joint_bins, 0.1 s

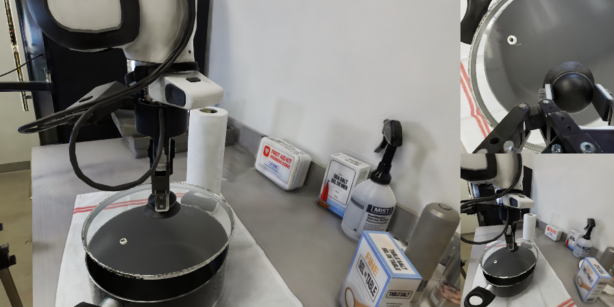R joints -15 4 -4 -137 0 141 4, 475 -161 199, 0 0 -100, 39 92 0, 46. Camera 337 -531 448, 54 75 -39, 83 -55 9

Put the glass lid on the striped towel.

128 128 128 128 128 128 128 18
